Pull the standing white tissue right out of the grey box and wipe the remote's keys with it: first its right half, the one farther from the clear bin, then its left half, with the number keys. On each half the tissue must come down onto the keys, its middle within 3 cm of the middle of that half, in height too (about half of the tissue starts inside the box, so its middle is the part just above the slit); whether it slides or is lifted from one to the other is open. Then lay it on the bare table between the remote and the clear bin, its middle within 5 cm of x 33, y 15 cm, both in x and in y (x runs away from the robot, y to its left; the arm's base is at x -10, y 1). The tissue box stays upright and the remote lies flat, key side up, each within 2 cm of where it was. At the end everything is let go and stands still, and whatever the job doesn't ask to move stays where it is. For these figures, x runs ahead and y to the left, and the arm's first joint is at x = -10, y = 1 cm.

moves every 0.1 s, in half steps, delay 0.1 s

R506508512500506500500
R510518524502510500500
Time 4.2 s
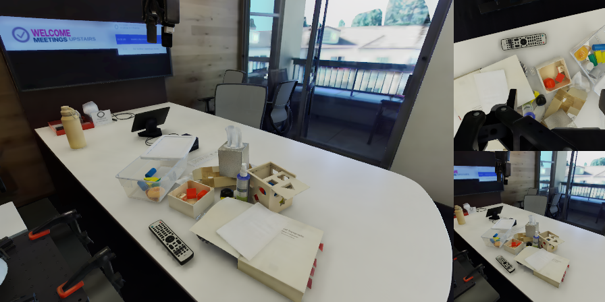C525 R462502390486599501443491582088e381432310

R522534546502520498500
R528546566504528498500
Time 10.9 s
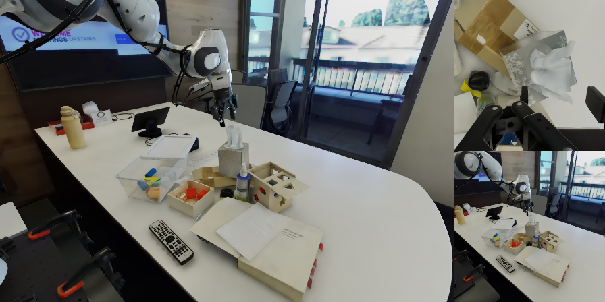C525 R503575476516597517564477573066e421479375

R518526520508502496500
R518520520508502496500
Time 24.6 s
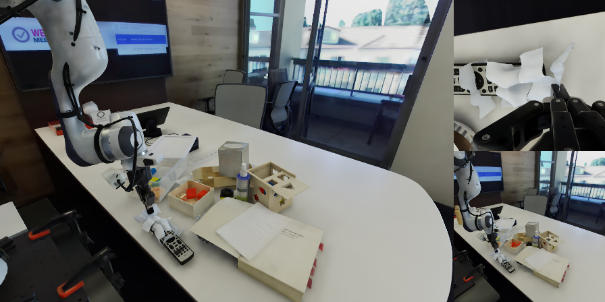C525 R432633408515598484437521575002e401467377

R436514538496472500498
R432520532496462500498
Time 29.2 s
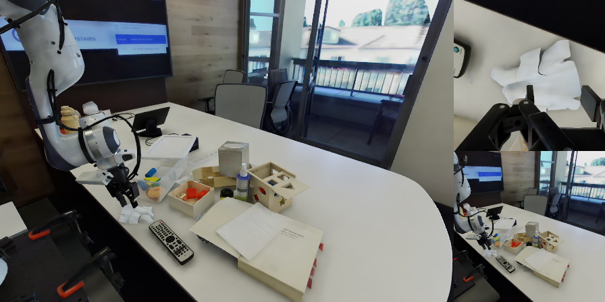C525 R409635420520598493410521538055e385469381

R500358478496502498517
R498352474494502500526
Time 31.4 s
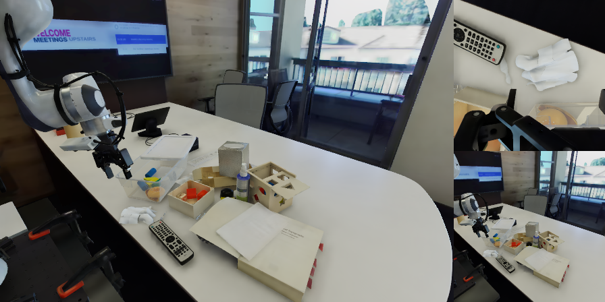C525 R409606416520598491410522539088e387446359

hold
hold
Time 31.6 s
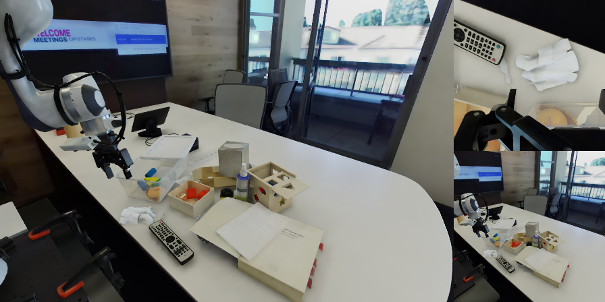C525 R409606416520598491410522539088e387446359

hold
hold
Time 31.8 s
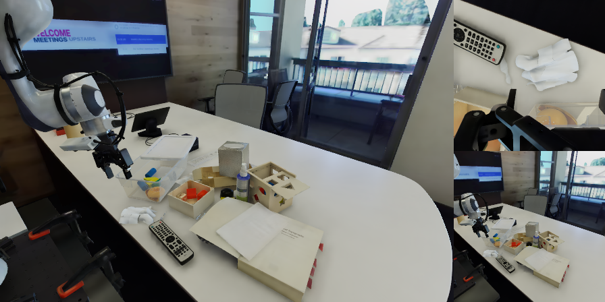C525 R409606416520598491410522539088e387446359

hold
hold
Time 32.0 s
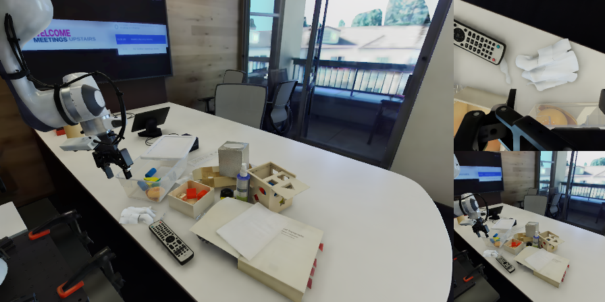C525 R409606416520598491410522539088e387446359

done
